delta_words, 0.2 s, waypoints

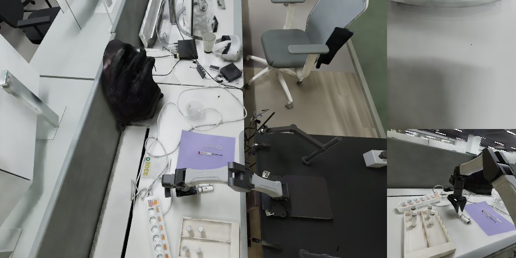R 15 1122 224, 8 100 0, -14 1 99, 39. Camera 1155, 0 89 45, 100 0 0

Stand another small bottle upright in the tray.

R right 27 down 11 near 5 tipright 2 close 1
